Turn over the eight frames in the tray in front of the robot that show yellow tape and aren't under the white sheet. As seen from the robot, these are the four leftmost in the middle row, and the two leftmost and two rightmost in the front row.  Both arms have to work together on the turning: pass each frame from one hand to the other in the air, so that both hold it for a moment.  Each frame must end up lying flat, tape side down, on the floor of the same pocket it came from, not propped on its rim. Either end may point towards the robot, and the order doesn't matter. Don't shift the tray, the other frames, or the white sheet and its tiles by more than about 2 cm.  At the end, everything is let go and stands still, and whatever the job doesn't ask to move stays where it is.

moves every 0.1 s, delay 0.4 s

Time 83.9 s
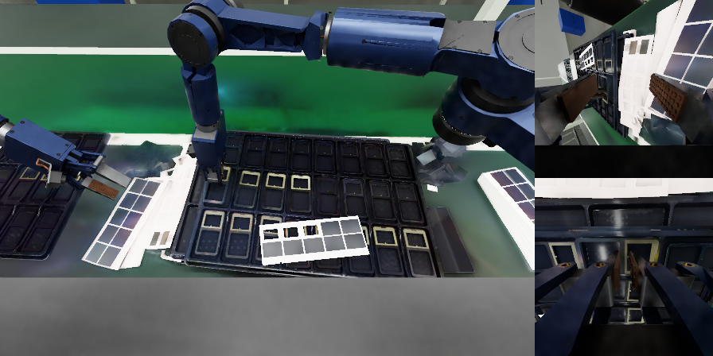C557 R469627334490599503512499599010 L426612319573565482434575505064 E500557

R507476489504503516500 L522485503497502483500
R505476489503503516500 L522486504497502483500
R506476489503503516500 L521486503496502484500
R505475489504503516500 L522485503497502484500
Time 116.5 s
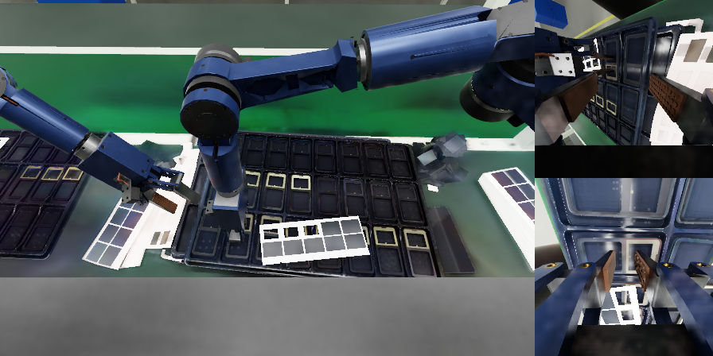C557 R483634304500600500510500600024 L458616310560579486421561505064 E500557

hold
hold
hold
R500496500500500500505 L502497500500501496500
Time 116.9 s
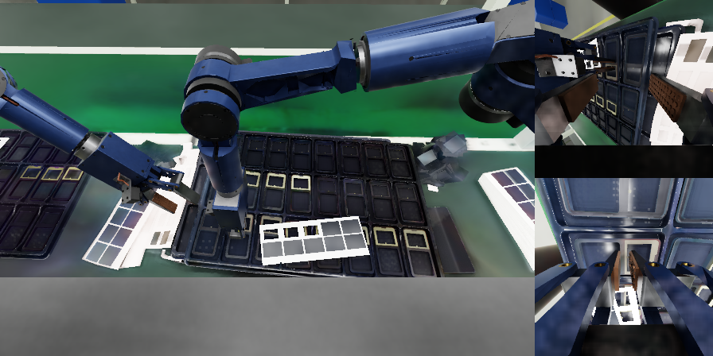C557 R483634304500600500510500599011 L458616310560579486421561505064 E500557

R500491500 L504494500499501493500
R500485501502501506500 L505492501497501490500
R500481501503502511500 L507489502497501487500
R501478501503502513500 L508487502497500485500
R502475503503503515500 L509487502497501484500
R504474502504503516500 L509486502495501484500
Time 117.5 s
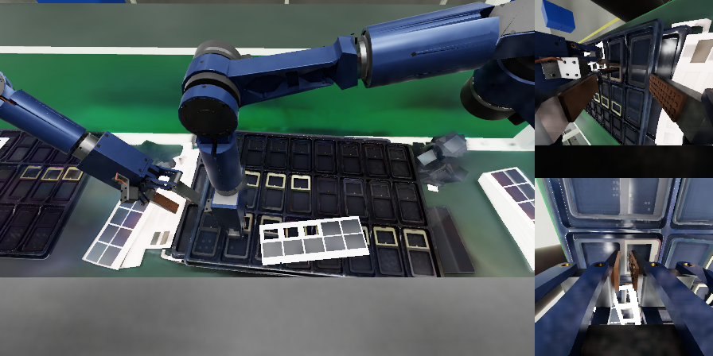C557 R483632303498600500511500599011 L460613310566573484426568506064 E500557

R503474503504503517500 L509485502496502484500
R504474503504503516500 L509486502497502484500
R505474503504503516500 L510487502496502484500
R504475503504503516500 L510487502496502484500
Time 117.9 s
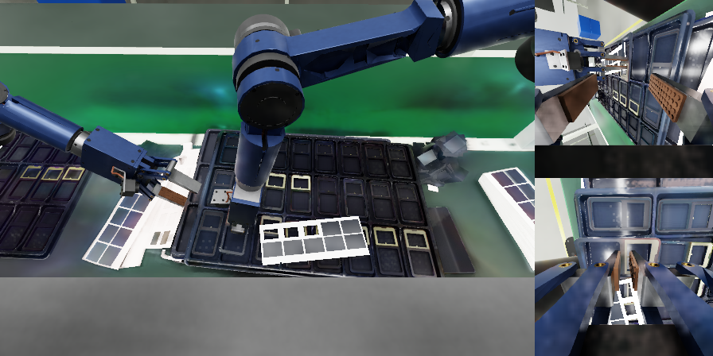C557 R483622303477597506515498599011 L464607311581555480445583505064 E500557

R502474503504503516500 L510486502496502483500
R503474503504503516500 L510486502496502483500
R503475503503503516500 L509486502496502484500
R503475503504503516500 L509486502497502484500
